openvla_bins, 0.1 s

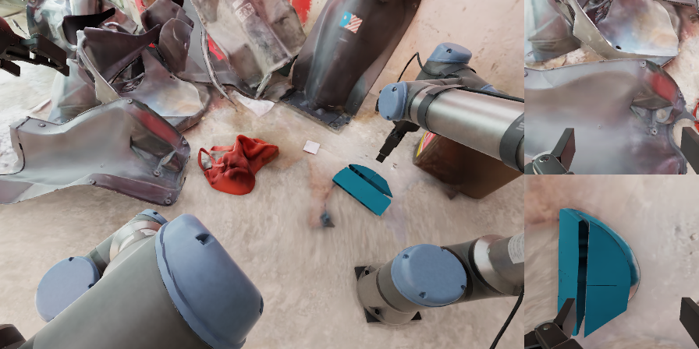R 374 -64 809, -15 66 74, 62 -52 59, 87. L -436 -205 527, -6 9 99, 100 -3 6, 88. Camera 756, 3 -56 -83

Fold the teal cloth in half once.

125 126 119 130 130 128 254 128 128 128 128 128 128 255
